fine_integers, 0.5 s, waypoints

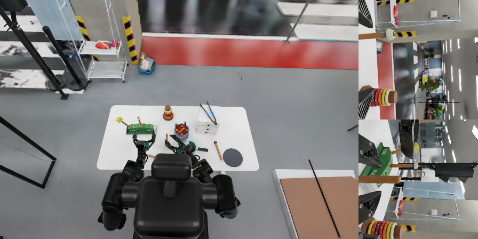R 471 42 136, 70 71 0, 71 -70 0, 43. L 520 202 180, 100 0 -4, 0 -100 -3, 96. Camera -169 -22 1339, 55 -1 -83, 1 -100 2
47144,4152,13614,-17524,-7336,-17590,4274,52004,20154,17996,-22475,322,-21607,9640

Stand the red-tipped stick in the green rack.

47715,4758,13546,-17608,-7259,-17624,0,52004,20154,17996,-22475,322,-21607,9640
